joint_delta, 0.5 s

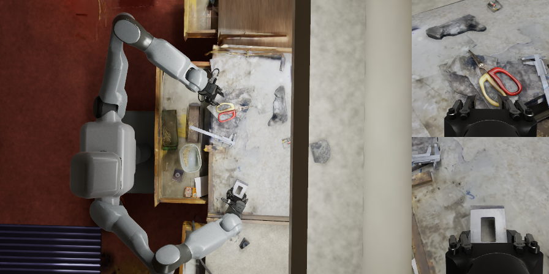R joints 62 58 -126 83 92 -17 -36, 585 -163 41, 18 39 -90, 91 -42 0, 63. L joints 88 31 -46 -115 -116 37 -10, 483 282 117, 46 -20 -87, -40 -92 0, 43. Camera 373 82 2004, 2 1 -100, 100 2 2

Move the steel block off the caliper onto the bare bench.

R485500499495499506506459 L500500500500500500500501
